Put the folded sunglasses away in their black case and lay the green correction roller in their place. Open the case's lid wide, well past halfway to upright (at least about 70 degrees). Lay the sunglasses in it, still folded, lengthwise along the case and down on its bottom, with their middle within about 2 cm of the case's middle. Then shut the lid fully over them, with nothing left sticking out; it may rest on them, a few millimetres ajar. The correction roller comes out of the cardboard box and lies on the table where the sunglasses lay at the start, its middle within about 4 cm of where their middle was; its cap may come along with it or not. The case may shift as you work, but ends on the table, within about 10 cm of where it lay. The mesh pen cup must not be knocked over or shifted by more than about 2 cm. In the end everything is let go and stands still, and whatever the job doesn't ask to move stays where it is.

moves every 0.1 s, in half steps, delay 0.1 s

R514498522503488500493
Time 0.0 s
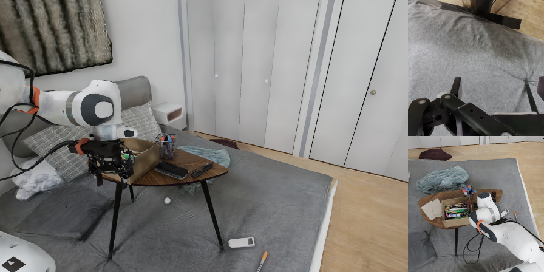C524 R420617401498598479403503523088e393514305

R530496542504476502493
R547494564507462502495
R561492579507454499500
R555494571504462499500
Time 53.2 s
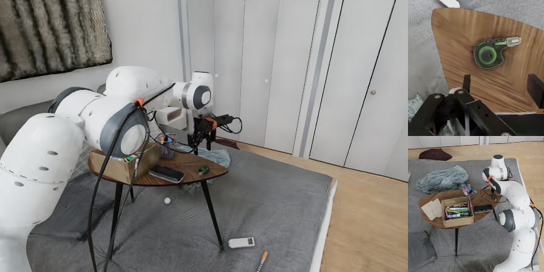C524 R496620470500600500421500439069e441542364

hold
hold
hold
hold
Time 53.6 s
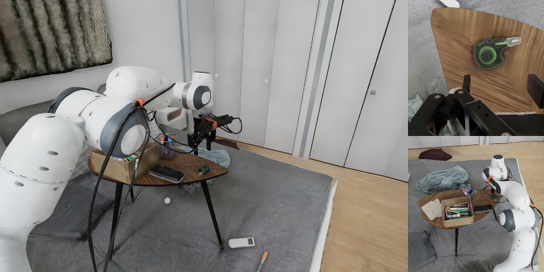C524 R496620470500600500421500439069e441542364

hold
hold
hold
hold
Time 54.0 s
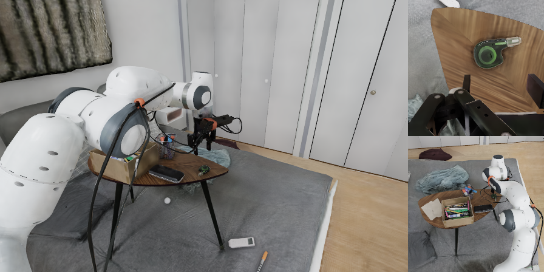C524 R496620470500600500421500439069e441542364

done
